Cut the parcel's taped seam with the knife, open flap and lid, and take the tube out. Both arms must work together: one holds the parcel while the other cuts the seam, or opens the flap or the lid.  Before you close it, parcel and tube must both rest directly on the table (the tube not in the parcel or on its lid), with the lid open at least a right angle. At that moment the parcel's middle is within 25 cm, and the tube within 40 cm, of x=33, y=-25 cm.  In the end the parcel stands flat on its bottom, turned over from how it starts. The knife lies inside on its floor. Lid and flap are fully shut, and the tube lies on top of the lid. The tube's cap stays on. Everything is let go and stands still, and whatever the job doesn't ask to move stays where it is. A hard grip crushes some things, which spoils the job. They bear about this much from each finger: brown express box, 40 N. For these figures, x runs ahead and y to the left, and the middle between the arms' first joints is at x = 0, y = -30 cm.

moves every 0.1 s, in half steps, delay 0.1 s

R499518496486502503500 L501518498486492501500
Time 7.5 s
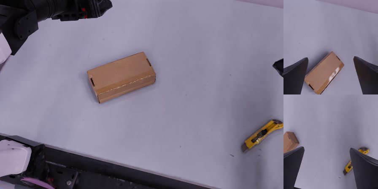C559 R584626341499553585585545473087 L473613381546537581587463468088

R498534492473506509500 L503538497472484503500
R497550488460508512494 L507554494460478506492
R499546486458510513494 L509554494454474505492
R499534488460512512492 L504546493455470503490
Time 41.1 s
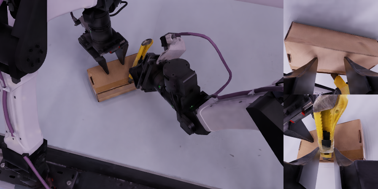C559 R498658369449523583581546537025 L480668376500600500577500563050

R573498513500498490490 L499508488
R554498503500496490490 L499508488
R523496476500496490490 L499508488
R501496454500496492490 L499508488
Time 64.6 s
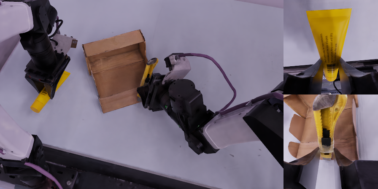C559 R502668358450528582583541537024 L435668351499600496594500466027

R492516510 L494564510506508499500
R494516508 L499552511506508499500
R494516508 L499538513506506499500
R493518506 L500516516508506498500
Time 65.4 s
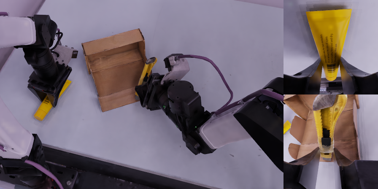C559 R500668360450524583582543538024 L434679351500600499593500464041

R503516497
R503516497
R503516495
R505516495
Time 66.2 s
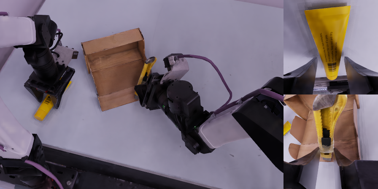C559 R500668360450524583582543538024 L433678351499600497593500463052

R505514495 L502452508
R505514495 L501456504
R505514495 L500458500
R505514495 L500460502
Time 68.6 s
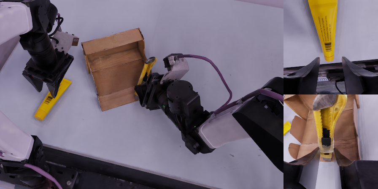C559 R500668360450525583582543537024 L438665352499600503592502460043

R514472513509500502490 L566482543537492516490
R515470519513500503490 L559484545535490516493
R515474517513500503490 L564478552541492515489
R515480519514500505490 L566474560545490516490
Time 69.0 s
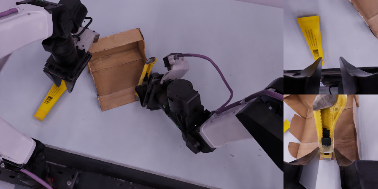C559 R500668360450526582583542537024 L449663355494599515589512457032

R513482519512500505490 L560476557543490514492
R513488519511500503490 L566478560547490513490
R513496519511502503490 L567484564547488515490
R513496517511502501490 L553492557541488515493
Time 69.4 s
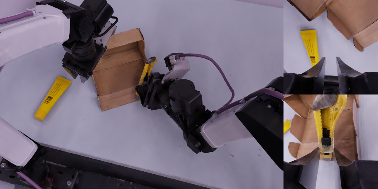C559 R501668360448525582582543539024 L460659360489594532588524459018

R512502516511502501490 L561498561545490516494
R514508513508502500490 L562500567551490516495
R513508511506502499490 L550498560545490514500
R515516511 L559500564548492513500
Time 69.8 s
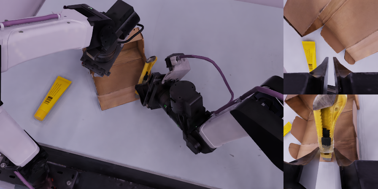C559 R500668361448521583581543540024 L469660365482587546585537463009

R516522508 L559500570552492512500
R516520508 L558498583550492512491
R516520506 L555498589546494509491
R518520506500502494490 L530488596536492505500
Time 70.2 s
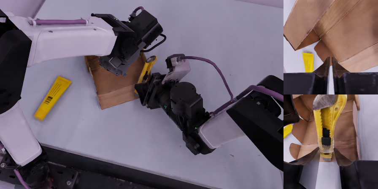C559 R500668362448519583580544541024 L477662372478577559582548468002

R518520506499502494490 L510482597529492501500
R518520506499502494490 L495480588521494503500
R518520506498502492490 L481482583517494504500
R518520506498502492490 L480484575514496505500
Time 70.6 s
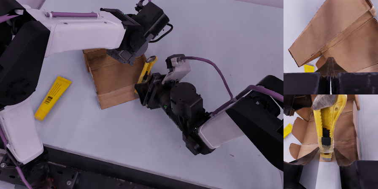C559 R500668362448519583580544541024 L480661383477572566583550474000

R518520506498502492490 L482488568512498505500
R518520506498502492490 L488490561509498504500
R518520506499502494490 L492494551509500502500
R518520506499502494490 L497498538507500502500
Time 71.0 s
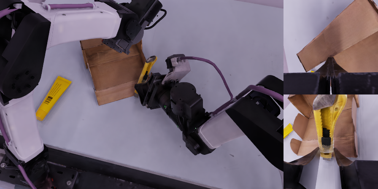C559 R500668362448519583580544541024 L477658391475570567582552477000

R518520506498502492490 L500504527506500500500
R518520506498502492490 L503504522506500500500
R518520506498502492490 L503506520506498500500
R526498487498502492490 L508504506506504509514
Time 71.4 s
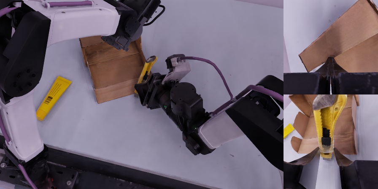C559 R500668362448518583580544541024 L476658392475570567582552476000

R531474468498502492490 L513500493508508517510
R538454453499502494490 L514498480508514523509
R546436452496504493490 L509496479508516531506
R548418461497506497490 L501498481507518535506
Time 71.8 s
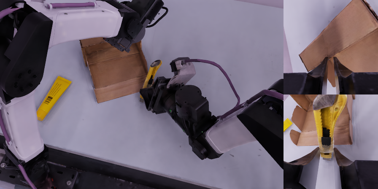C559 R505668356449525582582542538024 L478658391475568569578556472011

R540402471502506500490 L493496487507516535505
R546386485503508503490 L486496493507514535507
R553374497504510507490 L486496495507516537507
R559370506504512507490 L489494497509516537506
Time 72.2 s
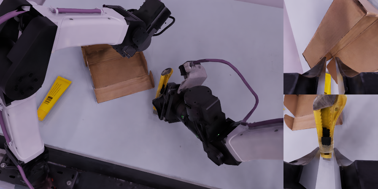C559 R513665347454540579587537532024 L479657389473565571567566465020

R566372508502512508490 L491494496509518537508
R565378504500510506490 L491494498509518537507
R556378503500508508490 L489494499509518535505
R551366508502508510490 L490492500509518535508
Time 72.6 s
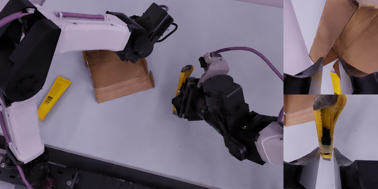C559 R527659343463552577592534522024 L478657389472561574553575460029

R550358512504508509490 L490490500509518537508
R547362515504508509490 L492488502509516535505
R553368514503508505490 L494486501511516534507
R556374509501508504490 L492488502511516534507
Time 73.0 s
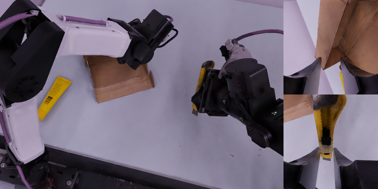C559 R538650340470562572594531512024 L477657389471556577538581455038

R550382510503506503490 L490490500510516531505
R554382509503506503490 L489494507509514529500
R556384509500508502490 L489494515508512525500
R547390513505506503490 L490492517511508520500
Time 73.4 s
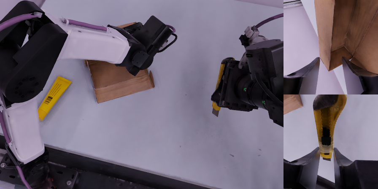C559 R548644337478574564596526502024 L476657390471552580522585452043

R553390514504508499490 L484502527510504514493
R557400513499508496490 L478516536509500510493
R549410517501506498490 L476520535506498509495
R556416517499508494490 L476524529504496507500
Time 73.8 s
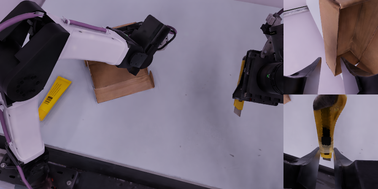C559 R559636334486583555598521493024 L476657394472549583516587454037

R561422512496508493490 L484520518503498505500
R548426519501508496490 L490514511
R555424521502508493490 L493514506
R552430518502508493490 L492512502
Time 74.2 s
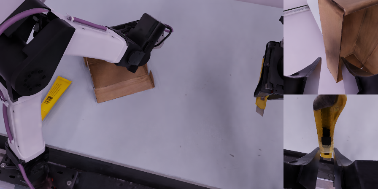C559 R568631331494591542598513486024 L474658397471547583514588455037

R555430521504508491490 L492514500
R542438529513508493490 L491514498
R538444528515506492490 L491516498
R532446531515506494490 L491514498
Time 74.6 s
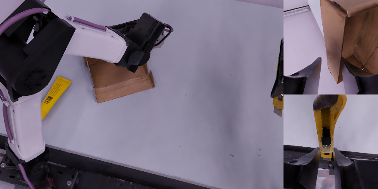C559 R575628329500595530598506481024 L474658398471547583515588455037

R536446536517506494490 L493510498
R534448539521506493490 L496502499
R530452538521506495490
R526452539523506494490
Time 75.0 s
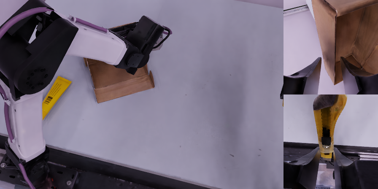C559 R579626327503597523598502480024 L474660398471547583514588455037

R527450543525506494490
R527452543525506494490
R525454543526506496490
R519458545528504497490 L498498499500498502472
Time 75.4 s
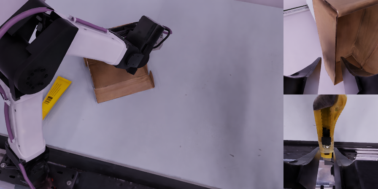C559 R581625326505598518598499478024 L474660398471547583514588455037

R515462546530504497490 L498498499500498500472
R512462547532502496490 L498498499500500500480
R510462549533504498490
R511462551533502498490
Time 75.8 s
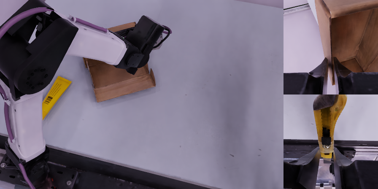C559 R582624325506598517598498478024 L473659398470546583514589456010

R509462551534504498490
R508466549533502498490
R506474542529502499490 L502502500498502499491
R504478534523502501490 L502502500498502500491
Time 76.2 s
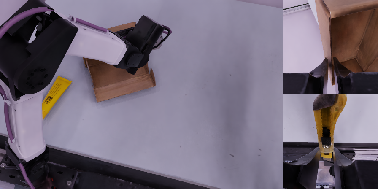C559 R583622328507597522597498477024 L473659398469546584514589457008

R502482526518502500490 L501504498498502499494
R500486518512500499490 L503504497
R499494511506500500490 L503504497
R497500503 L503504497
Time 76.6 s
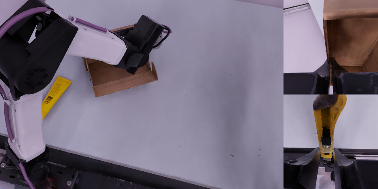C559 R584620331508595530597500476024 L473659398469545584514589457002

L501504498
R498504499 L501502498
R497504497
R500504498
